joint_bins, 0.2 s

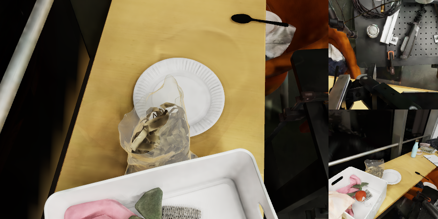R joints -18 -33 -8 -143 -5 96 -25, 267 -153 378, -24 9 -97, -2 99 10, 88. Camera 690 268 729, 0 -45 -89, -100 1 0

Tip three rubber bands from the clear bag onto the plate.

120 149 134 137 154 130 94 255
